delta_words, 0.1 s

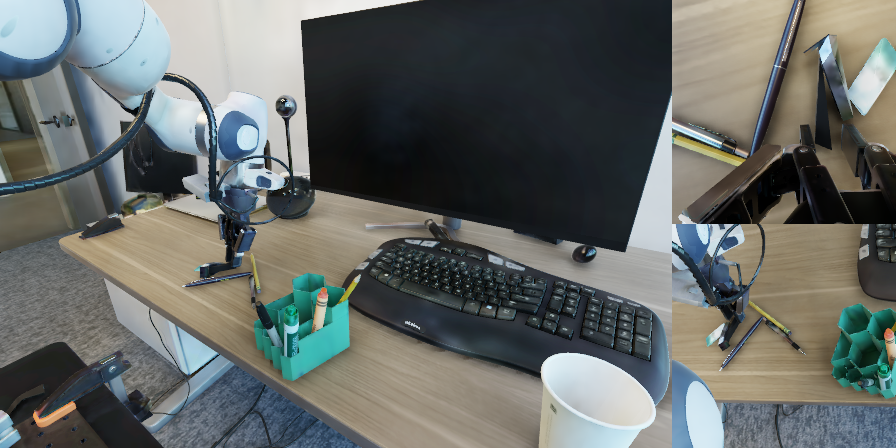R -241 366 704, -19 97 -15, -62 0 78, 28. Camera 388, -2 38 92, 100 4 0

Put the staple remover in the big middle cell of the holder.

R right 5 away 2 tipaway 0 close 1
